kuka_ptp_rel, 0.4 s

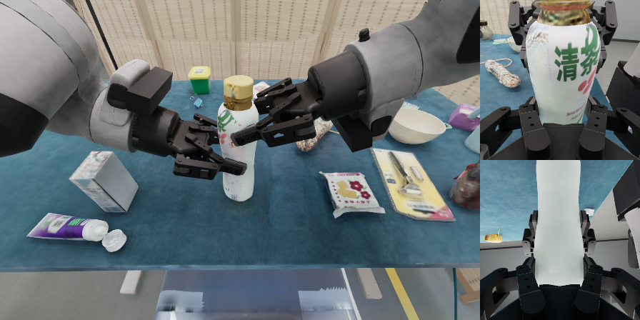R joints -7 -2 20 -158 90 116 -15, 324 20 170, -4 91 -41, -100 -1 7, 52. L joints 9 12 -11 -156 -85 113 118, 319 30 112, -3 -93 -36, -100 0 7, 54. Camera 87 19 339, 70 2 -72, 2 -100 -1

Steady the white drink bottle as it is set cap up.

R: PTP_REL {A1 0.37, A2 1.07, A3 0.25, A4 -0.79, A5 2.26, A6 0.96, A7 -4.42}
R: GRIP(13.5)
L: PTP_REL {A1 -0.10, A2 1.63, A3 -0.06, A4 -0.10, A5 -1.52, A6 0.71, A7 4.22}
L: GRIP(13.2)
